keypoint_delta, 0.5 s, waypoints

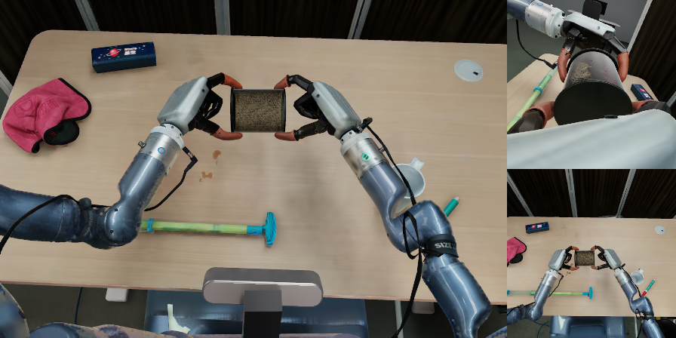R 52 638 457, -98 21 5, 0 -26 97, 82, tips -7 80 134, -12 148 143, -20 84 86, -32 86 70, -46 89 58. L -30 634 457, 91 41 11, 0 -26 97, 83, tips 3 77 134, 16 145 142, 21 81 89, 33 83 69, 50 84 62. Camera 853, 0 88 47, 100 0 0

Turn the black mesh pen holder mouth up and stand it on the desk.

R500500499500504483501496518t500493504i502506499 L498499501498514455499491545t500500500i500500500
